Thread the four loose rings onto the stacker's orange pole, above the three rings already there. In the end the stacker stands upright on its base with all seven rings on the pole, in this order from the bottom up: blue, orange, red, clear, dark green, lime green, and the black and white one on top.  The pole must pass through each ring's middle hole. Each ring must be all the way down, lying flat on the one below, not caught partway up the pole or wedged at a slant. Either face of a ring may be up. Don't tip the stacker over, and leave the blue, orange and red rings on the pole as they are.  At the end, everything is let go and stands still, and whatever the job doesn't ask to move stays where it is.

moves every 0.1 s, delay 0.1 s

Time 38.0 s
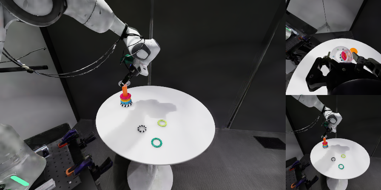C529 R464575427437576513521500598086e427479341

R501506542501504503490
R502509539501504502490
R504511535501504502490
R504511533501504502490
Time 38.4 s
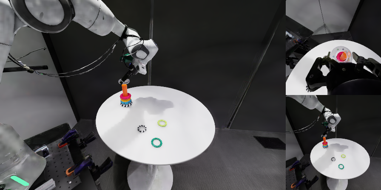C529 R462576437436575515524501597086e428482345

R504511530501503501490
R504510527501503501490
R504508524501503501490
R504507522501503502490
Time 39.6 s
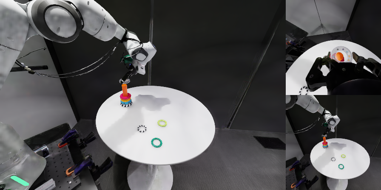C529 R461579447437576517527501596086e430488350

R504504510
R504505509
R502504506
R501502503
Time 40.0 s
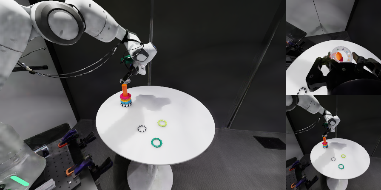C529 R462580449436575519529500596086e431490351

hold
R500498499
R500497498
R499498497
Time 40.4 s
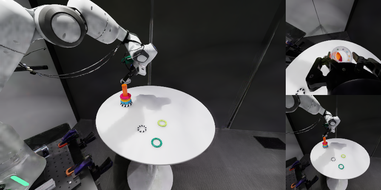C529 R462581450436575519529500596086e431491352

R499499496
R499499496
R498499496
R498499497
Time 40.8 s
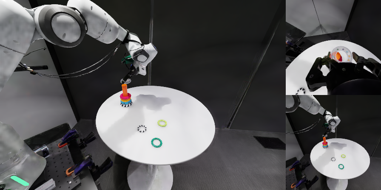C529 R463580450436575519529500596086e431491352

R498499498
R499499499
R499499499
R499499499
R499499499
R498498495
R497497492
R495497490
R494498488
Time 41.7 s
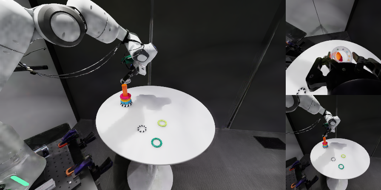C529 R462580449436575518529501596086e431491351

R493498488
R493498487
R495499490
R497500493
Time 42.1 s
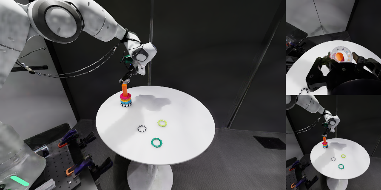C529 R461579447436575518529502596086e430488350

R498501495
R499502497
R500503498
R500503498
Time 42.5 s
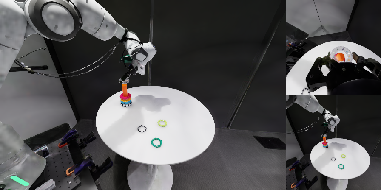C529 R460578446436575517529503596086e429487349

R501503499
hold
hold
hold
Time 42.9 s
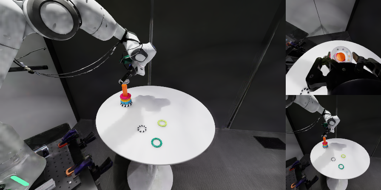C529 R460579445436575518529501596086e429486349

hold
R499499502
hold
hold
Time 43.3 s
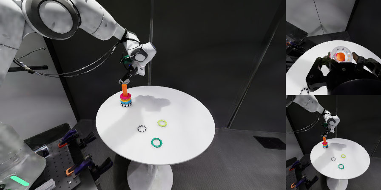C529 R460579445436575519529500596086e429486349

hold
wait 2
R500506502
R499511503
R499513503
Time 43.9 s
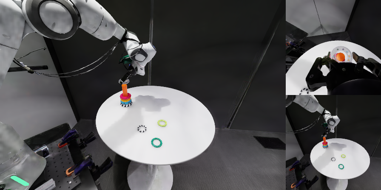C529 R460579445436575519529500596086e429486349

R500515503
R501519503
R501522503
R501527502
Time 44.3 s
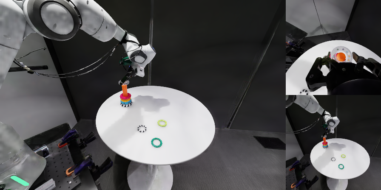C529 R460582446436575519529501596086e429487349

R501530502
R501536503
R501538503
R500538503
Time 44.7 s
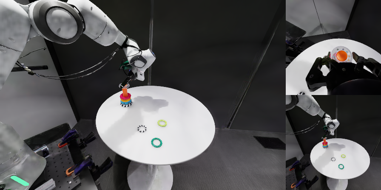C529 R460590445436575519529501596086e430489350

R500528503
R500524503
R501520504
R501518504
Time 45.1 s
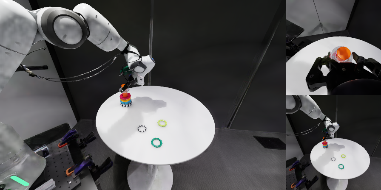C529 R460598445436575519529501596086e432493352

R501518504
R501517504
R501516504
R501516504
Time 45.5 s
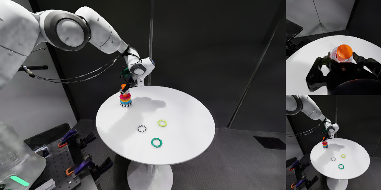C529 R460602445436575519529501596086e433494353

R501516504
R501514504
R501511504
R501508505
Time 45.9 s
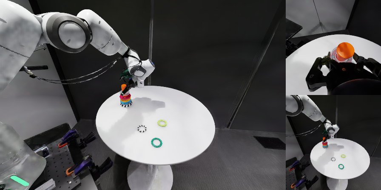C529 R459604445436575519529501596086e433496353

R501506505
R502505505
R502503505
R502502504
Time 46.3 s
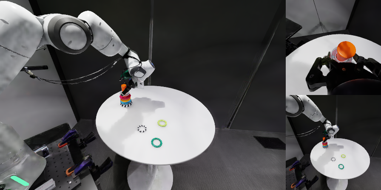C529 R459606445436575519529501596086e433497353

R502501502
hold
R501499498
R501499498
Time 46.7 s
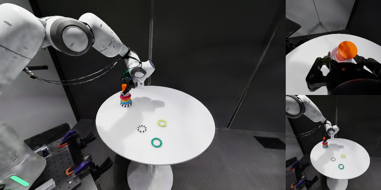C529 R460606447436575519529500596086e434498354

R500498498
R499498498
R498498498
R498498498
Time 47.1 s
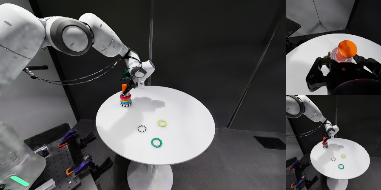C529 R460606446437575519529500596086e434498354

R499499499
hold
hold
hold
R500499499500500500514
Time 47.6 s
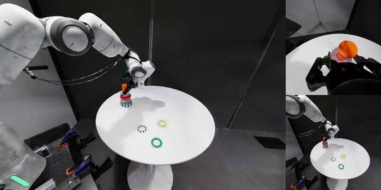C529 R460606446436575519529501596086e434498354

hold
hold
hold
hold
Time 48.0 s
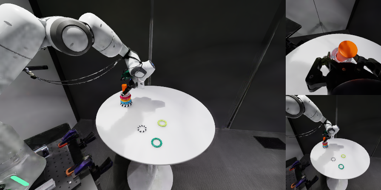C529 R460606446436575519529501596088e434498354

hold
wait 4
R499475500
R499450500
R502429497500497496500
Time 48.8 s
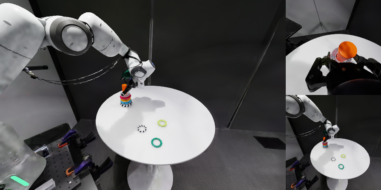C529 R460604446436574518528500596088e433496354

R505418494500495492500
R512438479499494489500
R518464465497494488500
R522488455496494488500
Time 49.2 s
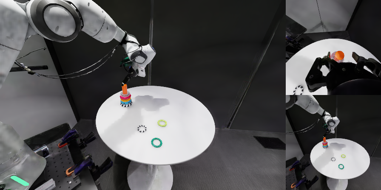C529 R462581446440578518522495597088e429487349

R516503460496495491500
R516513459497494492500
R518517458498493492500
R522520455499493490500
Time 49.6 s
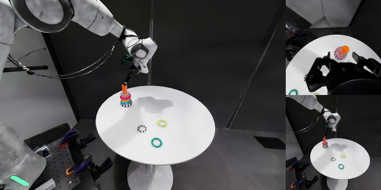C529 R469579434445583512517496599088e427481345

R519517463500494491500
R519517463500494491500
R519519462500494491500
R522522459500494490500
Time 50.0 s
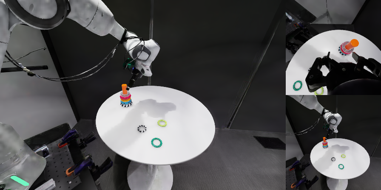C529 R474583425449585510512495599088e427480343

R518519465500495491500
R518520465499494491500
R519520463499493490500
R522522461500493489500
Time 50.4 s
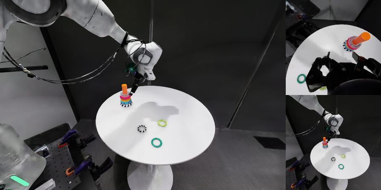C529 R480588415454588508508495600088e427478340

R518519467500494490500
R518519465500493490500
R519520463500493490500
R521521460500492489500
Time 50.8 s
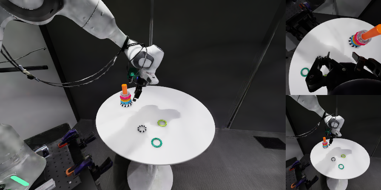C529 R486594406460591507503494600088e427477338

R517518466499493491500
R517518466499493491500
R519519465500492490500
R521521462500492489500
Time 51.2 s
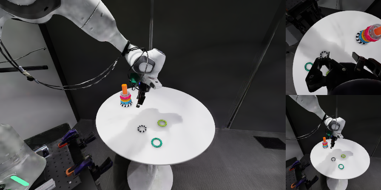C529 R492599396466594505497494600088e428476336

R517517467500493491500
R517517466500493491500
R519517466500492491500
R521519463499491490500
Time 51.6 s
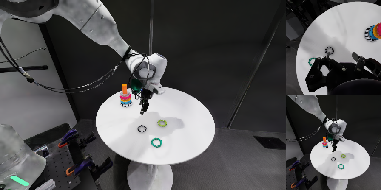C529 R499605385473596504492494599088e429476334

R517516469499492491500
R517517468499492491491
R519519467500491490491
R522521464500491490494
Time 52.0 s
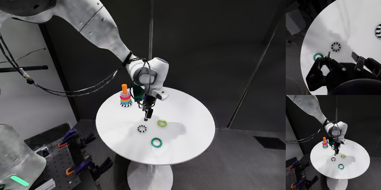C529 R504609376479598502487495599082e430476333

R518519470500492492500
R519520469499492492500
R521522469499491491500
R523524467499491490500
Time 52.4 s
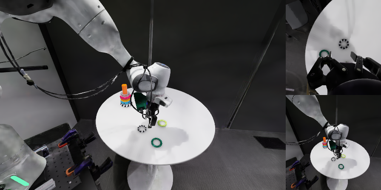C529 R510614365486599501481496598078e432476330

R519523472499492491500
R517521475499492492500
R516519480500492493500
R514516483500493494500
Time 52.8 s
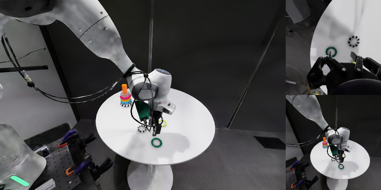C529 R515619356492600501477497597078e434478329

R513515485500493494500
R511513488499494495500
R509512491499494495500
R508511493499494495500
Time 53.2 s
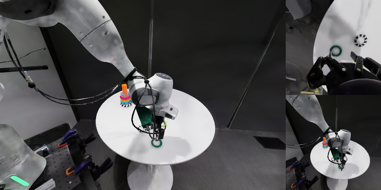C529 R518621352495600501474498597078e436479328

R508510494499494496500
R507510493499495496500
R508510493499495496500
R507510494500495496500
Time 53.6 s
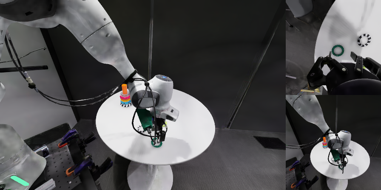C529 R520623349497600501473499596078e437479327

R505509497500495497500
R504507499500496497500
R503506501500496497500
R502506503500496497500
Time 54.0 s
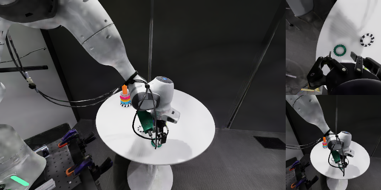C529 R520623348498600501472499596078e437480327

R502506503500496497500
R501505503500497498500
R500504502
hold
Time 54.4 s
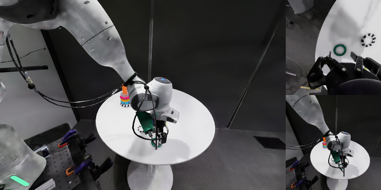C529 R521625348500600500469500595078e438480327

hold
hold
hold
hold
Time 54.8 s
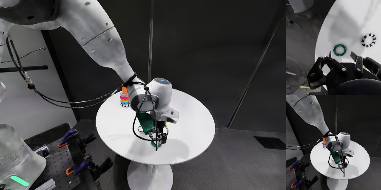C529 R521625348500600500469500595078e438481326

hold
R500506501
R500511500
R501515500
R501517500
R502513501
R503512501
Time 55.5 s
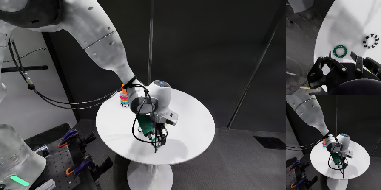C529 R520628348500600500469500595078e439482327

R504510502
R504510502
R505511502
R505510502
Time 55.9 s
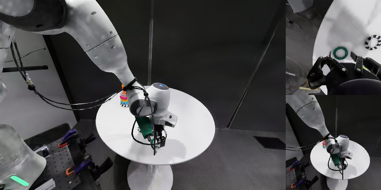C529 R520631348500600500469500595078e440483327

R506508502
R506505502
R507503502
R506502502
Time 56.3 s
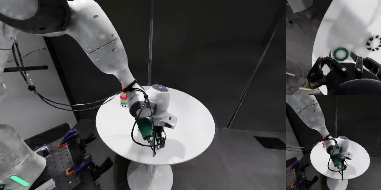C529 R520633348500600500469500595078e441484327

R506502503
R505502502
R503502502
R501502501
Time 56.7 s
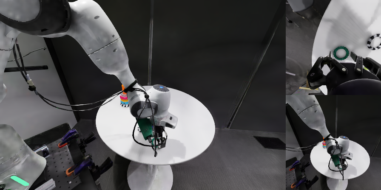C529 R521633348501600500469500595078e442485328

hold
hold
R498499501
R498498501
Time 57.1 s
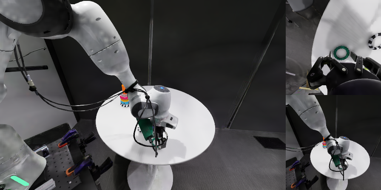C529 R522634348501600500469500595078e442486328

R498498500
R498498500
R498498500
R499498500
